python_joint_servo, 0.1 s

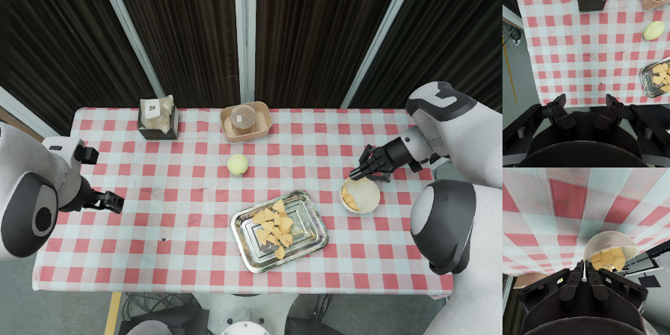R joints -9 42 -10 -99 40 96 -9, 523 -274 64, -34 70 -63, -94 -31 16, 4. L joints 9 -38 11 -161 8 124 -35, 306 361 247, 0 0 -100, 5 -100 0, 84. Camera 177 -2 897, 37 5 -93, 11 -99 -1
right.servo_j([-0.157, 0.729, -0.176, -1.726, 0.702, 1.671, -0.154])
right.gripper.move(0.004)
left.servo_j([0.153, -0.665, 0.198, -2.815, 0.147, 2.157, -0.606])
left.gripper.move(0.084)

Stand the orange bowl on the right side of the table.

right.servo_j([-0.170, 0.732, -0.169, -1.720, 0.713, 1.673, -0.164])
right.gripper.move(0.000)
